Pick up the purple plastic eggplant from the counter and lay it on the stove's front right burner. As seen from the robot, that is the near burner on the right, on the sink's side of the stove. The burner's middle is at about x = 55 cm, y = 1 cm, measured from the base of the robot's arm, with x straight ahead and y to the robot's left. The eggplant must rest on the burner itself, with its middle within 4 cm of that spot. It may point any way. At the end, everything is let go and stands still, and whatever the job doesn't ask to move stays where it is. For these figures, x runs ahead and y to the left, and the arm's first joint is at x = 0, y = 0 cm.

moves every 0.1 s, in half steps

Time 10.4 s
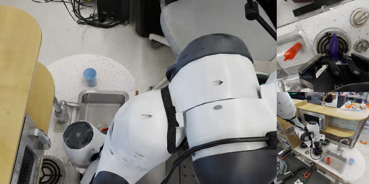C561 R468756319501600500469501405027e531599299

R497516504498506501490
R497512504498506501490
R500506504498506501490
R500504504498506501490
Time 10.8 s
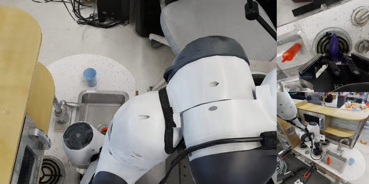C561 R467758319501600500468500405027e530601299

hold
hold
hold
hold
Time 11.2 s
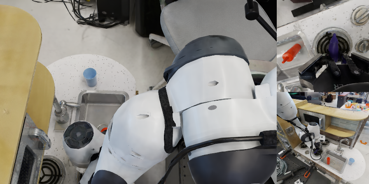C561 R467758319500600500466500406027e530601300

hold
hold
hold
hold
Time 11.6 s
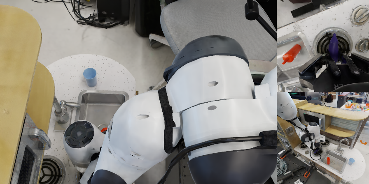C561 R468758319500600499465499406027e530601300

R500498500502498499540
R500496500502498499540
R500494500502498499540
R500494500502498499540
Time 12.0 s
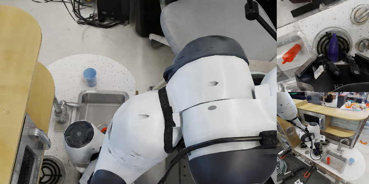C561 R467758319500600499465499406043e530601300

R503482501502498499540
R504470500502498499536
R512444501502498499527
R521420500502498499519
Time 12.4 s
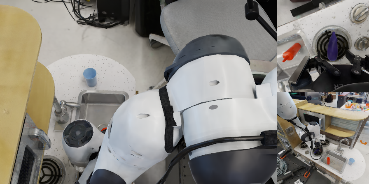C561 R466757319499600499465499406077e530600300

R546394496501498497511
R573376493
R586386491
R589400489499498494500
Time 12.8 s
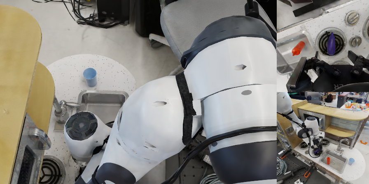C561 R469744319498600500465499406087e536589298

R578426490499498494500
R567448494500498496500
R551464498
R538476500
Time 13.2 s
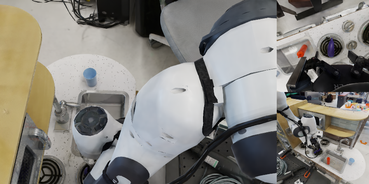C561 R475738318499600499465499406087e540582298

R530480500
R522482499
R521482500
R520482499
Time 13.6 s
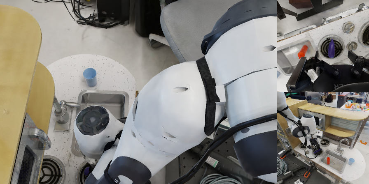C561 R476738318499600499465499406087e541581298

R518482500
R513486500
R507492501
R504498503
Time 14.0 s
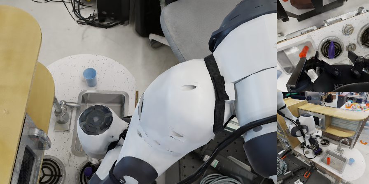C561 R479735318499600500466499406087e542578298

hold
R498504501
R496504500
R496504500
R496504500
R496504500
R496504500
R496504500
R496504500
R496504500
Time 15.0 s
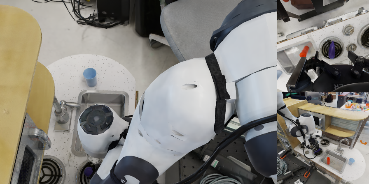C561 R479735318500600500466500406087e543578298

R496504500
R496504500
R496504500
R497504499
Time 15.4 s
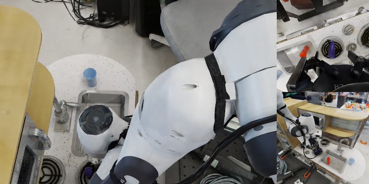C561 R479735318499600500466500406087e543578298

hold
hold
hold
hold
